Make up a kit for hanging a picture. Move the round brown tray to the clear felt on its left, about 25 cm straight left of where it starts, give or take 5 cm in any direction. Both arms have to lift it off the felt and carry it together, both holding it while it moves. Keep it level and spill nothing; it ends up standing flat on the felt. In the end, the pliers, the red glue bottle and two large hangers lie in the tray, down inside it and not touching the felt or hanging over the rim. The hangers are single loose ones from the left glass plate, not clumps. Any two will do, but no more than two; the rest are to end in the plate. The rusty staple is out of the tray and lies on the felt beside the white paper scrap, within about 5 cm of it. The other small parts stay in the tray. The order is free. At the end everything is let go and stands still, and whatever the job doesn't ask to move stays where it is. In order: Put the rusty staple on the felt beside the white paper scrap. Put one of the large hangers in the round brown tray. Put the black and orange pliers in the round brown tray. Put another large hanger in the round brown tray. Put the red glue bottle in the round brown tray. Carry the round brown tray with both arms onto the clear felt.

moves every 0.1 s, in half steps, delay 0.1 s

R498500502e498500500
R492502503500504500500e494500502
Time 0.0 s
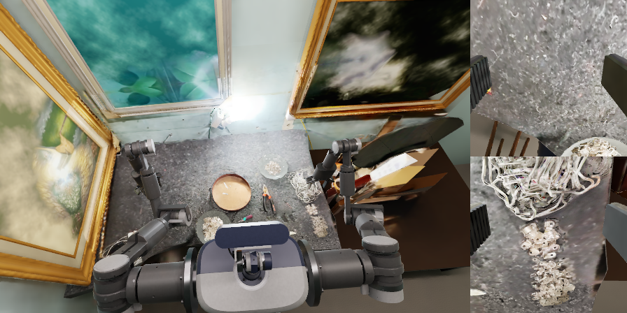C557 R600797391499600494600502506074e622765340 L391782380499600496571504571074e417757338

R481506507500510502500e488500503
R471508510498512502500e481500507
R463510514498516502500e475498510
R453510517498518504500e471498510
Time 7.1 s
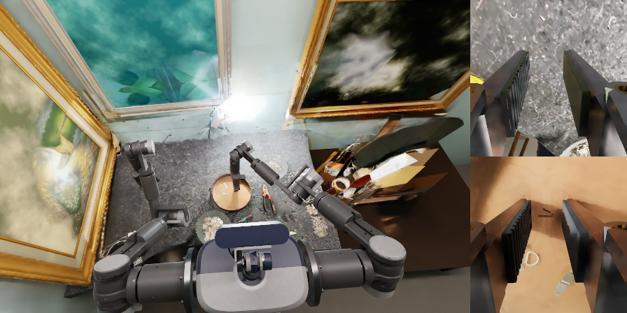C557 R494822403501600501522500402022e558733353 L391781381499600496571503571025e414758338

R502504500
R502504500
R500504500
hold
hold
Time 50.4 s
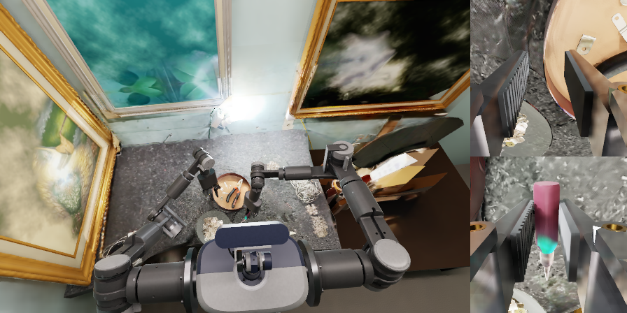C557 R511812359493600496570503428017e596712371 L465811384513597481583500556027e410758339

hold
R495498510500498502500e502502500
R486494535502494502500e498510498
R476492564504490504500e492518495
R472492582504490504500e490522495
R478492591502490502500e486524493
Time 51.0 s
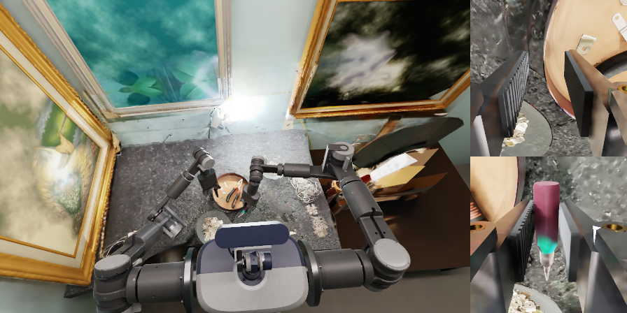C557 R507810373491600499575506434017e595715370 L465811384513597481583500556027e410758339

R486494587500490504500e486526493
R497500574500492502500e490524493
R504504554498494500500e490518493
R502502530e494512496
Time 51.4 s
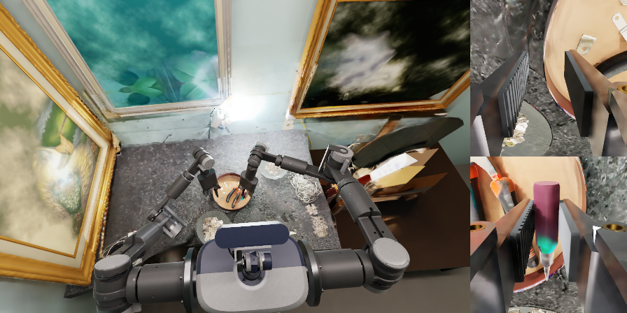C557 R506810389490599498580507441017e593719369 L465811384513597481583500556027e410758339

R499500510e498506498
R500500502
hold
hold
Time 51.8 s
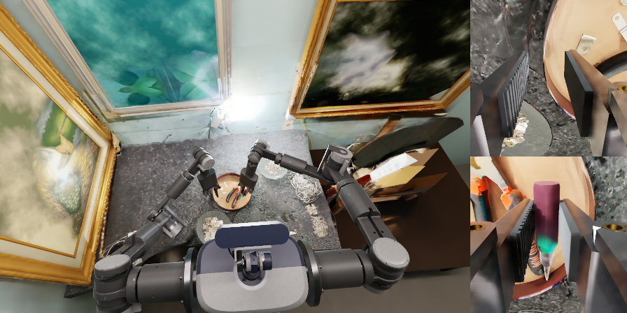C557 R506810390489599497580507440017e592720368 L465811384513597481583500556027e410758339

hold
R500510500 L500506500
R502518502 L500512498
R502516500 L500512496
R500514500 L500512496e480498503
R500516500 L500512498e478494504
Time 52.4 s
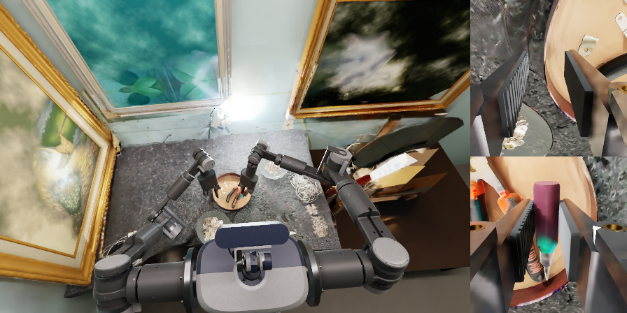C557 R506813390489599497580507440017e592722368 L466813383513597481583500556027e409758339

R502514498 L494510500
R502512498 L498508498
R502512500 L500508498
R500510500 L500508500
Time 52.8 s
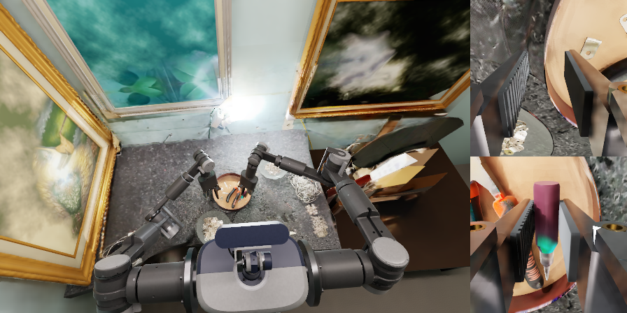C557 R506816390489599497580507440017e592723368 L465815383513597481583500556027e407758339

R500510500 L500508498e484494505
R500508500 L500506498e482494505
R500508500 L494506502
R500508500 L500504500
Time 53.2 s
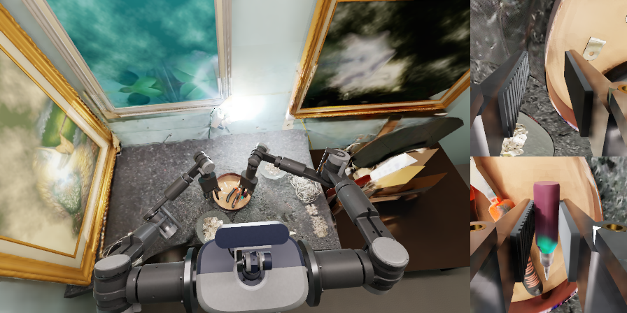C557 R506817391489599497580507440017e592724367 L465816382513597481583500556027e405758339

R502506500 L500504498
R500504500
R500504500 L500504500e488494503
R500506498 L500504500e486494505
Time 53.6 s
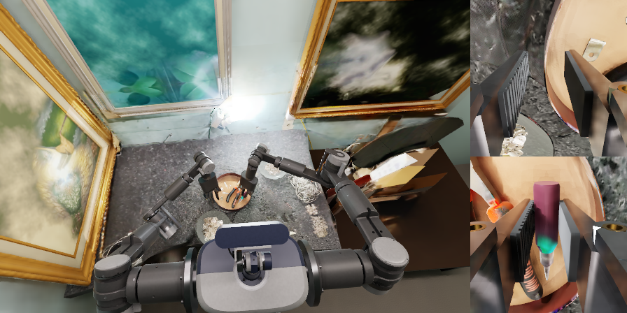C557 R506818391489599497580507440017e592725367 L466817382513597481583500556027e405757340

R500506500 L496504502
R500506500 L500504500
R500504500
R500504500 L500502500
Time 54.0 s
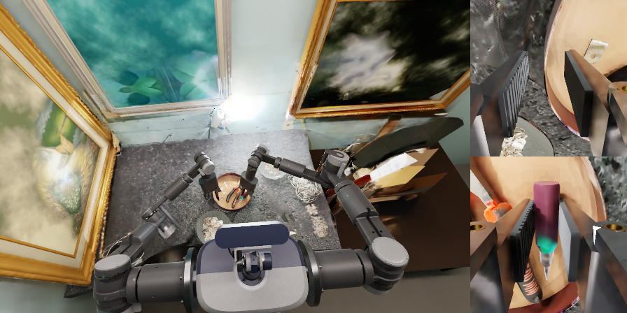C557 R506819391489599497580507440017e591725367 L466818382513597481583500556027e404757340

R500506500 L500504500
R500506498 L500504498
R502504498 L500504498e488496503
R502504500 L500504500e488494503
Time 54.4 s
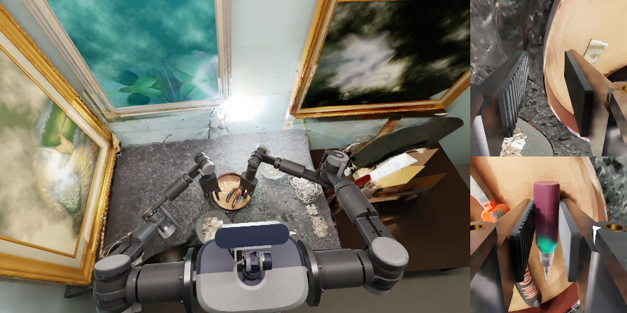C557 R506820390489599497580507440017e591726367 L466819382513597481583500556027e403757340

L496502502
hold
hold
hold
R500490500500498500514
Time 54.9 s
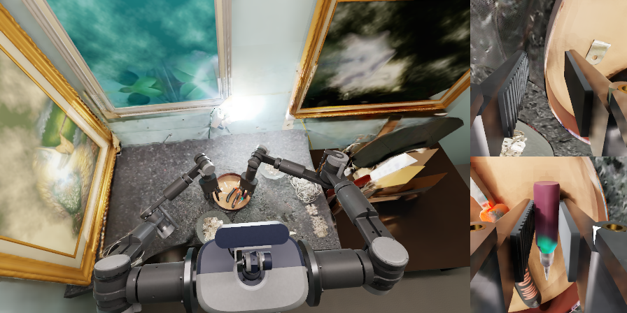C557 R506821390489599497580507440017e591725367 L466819382513597481583500556027e402756340

R500478500500498500511
R498472502500500500507
R500472502
R500472502
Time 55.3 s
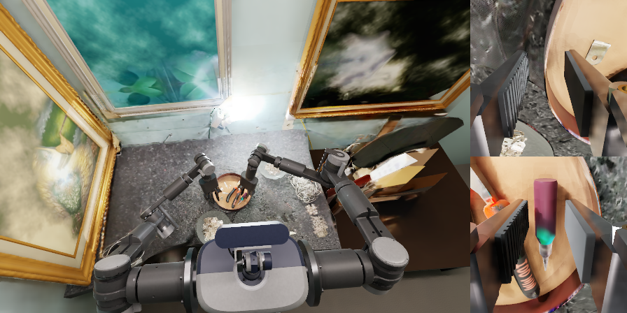C557 R507817390490599497580506441026e592724367 L466819382513597481583500556027e402756340

R500472502
R498472502
R500472502
R500472502
